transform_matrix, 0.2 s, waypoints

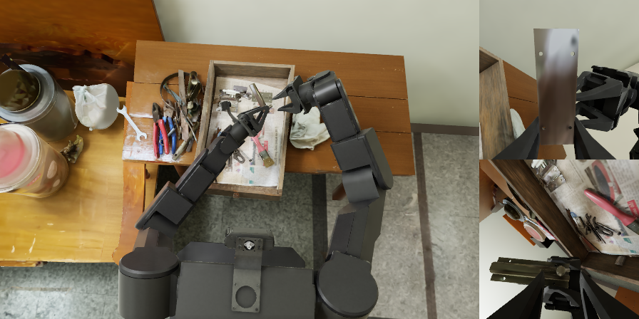R 548 -81 216, -4 75 -66, -62 -54 -58, 35. L 530 -36 204, 73 -68 9, -40 -31 86, 32. Camera 17 23 1231, 32 1 -95, 6 -100 1
right matrix: 0.786 -0.618 -0.037 0.548 -0.386 -0.536 0.751 -0.081 -0.484 -0.576 -0.659 0.216; gripper: 0.035
left matrix: 0.561 -0.397 0.727 0.530 0.661 -0.314 -0.681 -0.036 0.498 0.863 0.087 0.204; gripper: 0.032

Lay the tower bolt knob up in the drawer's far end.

right matrix: 0.783 -0.621 -0.049 0.544 -0.374 -0.532 0.759 -0.067 -0.498 -0.576 -0.649 0.207
left gripper: 0.000
